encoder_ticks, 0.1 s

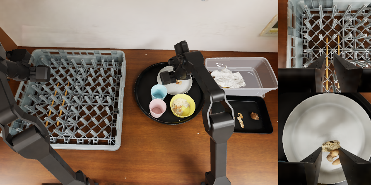R joints 11 135 120 -61 0 -4, 504 -149 50, 22 3 -97, 24 -97 2, 27. L joints 32 127 132 -76 12 33, 434 477 200, 38 0 -92, -3 -100 -1, 13. Camera 56 40 805, 44 0 -90, 0 -100 -1
2171,3589,3411,1350,2051,2006,27,2414,3488,3554,1178,2180,2418,13

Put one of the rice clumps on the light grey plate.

2165,3658,3474,1429,2025,2120,22,2414,3488,3554,1178,2180,2418,13
